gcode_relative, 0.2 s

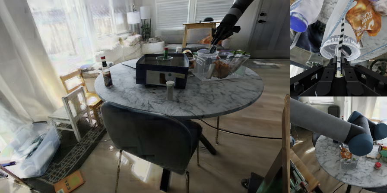R 529 -339 196, 26 66 -71, -96 28 -9, 8. Camera 281 577 333, 58 -65 -48, -77 -64 -7

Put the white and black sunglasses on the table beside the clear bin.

G91 G1 X-0.9 Y0.9 Z35.4 A0.0 B0.0 C0.0 S0.0
